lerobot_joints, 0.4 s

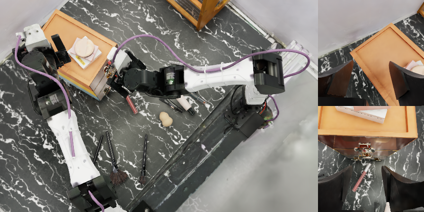R joints 46 94 71 -12 28 16, 368 -25 184, 84 20 -50, 25 -97 3, 64. L joints -20 117 114 -21 5 2, 554 88 275, 83 -39 -39, -43 -90 0, 76. Camera 46 119 1264, 14 -15 -98, -71 -70 0
{"right_j1.pos": 46.4, "right_j2.pos": 93.8, "right_j3.pos": 70.8, "right_j4.pos": -11.5, "right_j5.pos": 27.6, "right_j6.pos": 16.4, "right_grip.pos": 71, "left_j1.pos": -20.1, "left_j2.pos": 116.6, "left_j3.pos": 114.4, "left_j4.pos": -21.2, "left_j5.pos": 4.6, "left_j6.pos": 1.7, "left_grip.pos": 85}

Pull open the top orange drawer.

{"right_j1.pos": 45.7, "right_j2.pos": 97.7, "right_j3.pos": 76.2, "right_j4.pos": -11.8, "right_j5.pos": 27.3, "right_j6.pos": 16.8, "right_grip.pos": 70, "left_j1.pos": -20.2, "left_j2.pos": 118.7, "left_j3.pos": 113.9, "left_j4.pos": -18.2, "left_j5.pos": 5.6, "left_j6.pos": 2.3, "left_grip.pos": 85}
